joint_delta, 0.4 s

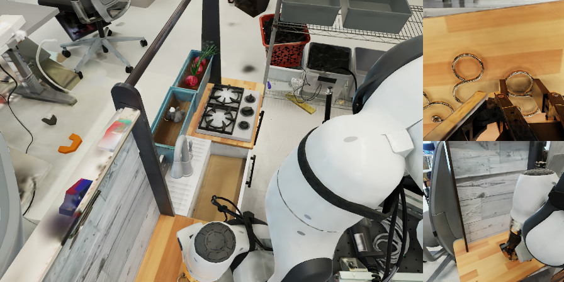R joints 27 56 -5 -113 -1 177 27, 550 211 128, 15 -1 -99, 2 100 0, 35. Camera 453 380 945, 19 -61 -77, -95 -30 0

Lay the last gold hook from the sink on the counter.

R504508496508504502509514
